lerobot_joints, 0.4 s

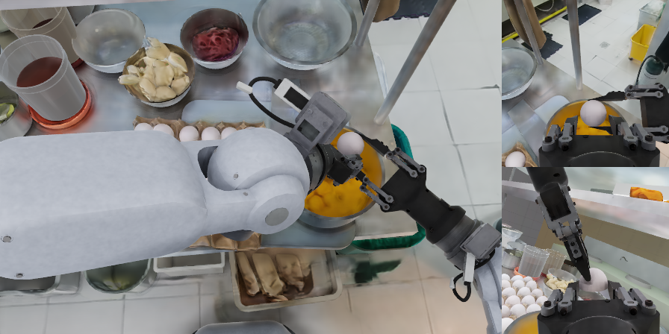R joints -103 43 76 134 46 -6 -38, 397 -220 271, 76 64 0, 60 -71 38, 42. L joints 95 78 -97 -111 -163 22 -30, 388 -204 288, 43 -52 -73, -77 -64 1, 48. Camera 118 -36 865, 39 -3 -92, -7 -100 0
{"right_j1.pos": -102.8, "right_j2.pos": 42.5, "right_j3.pos": 76.0, "right_j4.pos": 134.0, "right_j5.pos": 45.8, "right_j6.pos": -5.6, "right_j7.pos": -38.0, "right_grip.pos": 47, "left_j1.pos": 94.7, "left_j2.pos": 77.8, "left_j3.pos": -97.2, "left_j4.pos": -111.3, "left_j5.pos": -163.4, "left_j6.pos": 22.1, "left_j7.pos": -30.4, "left_grip.pos": 53}

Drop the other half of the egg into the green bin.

{"right_j1.pos": -105.6, "right_j2.pos": 46.3, "right_j3.pos": 80.8, "right_j4.pos": 133.7, "right_j5.pos": 46.6, "right_j6.pos": -4.5, "right_j7.pos": -43.0, "right_grip.pos": 0, "left_j1.pos": 93.9, "left_j2.pos": 60.9, "left_j3.pos": -99.5, "left_j4.pos": -117.9, "left_j5.pos": -154.4, "left_j6.pos": 40.8, "left_j7.pos": -24.5, "left_grip.pos": 52}
